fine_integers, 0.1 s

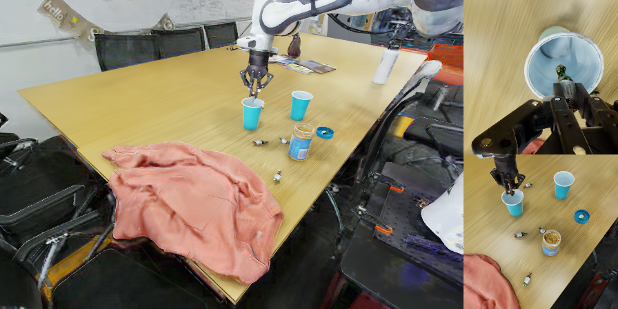R 718 -88 157, -4 14 -99, -94 -34 0, 18. Camera 252 697 533, 46 -65 -60, -79 -61 5
71843,-8768,15658,-24925,17569,1771,1833

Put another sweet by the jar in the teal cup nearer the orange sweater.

71630,-9084,15688,-24924,17573,1843,0
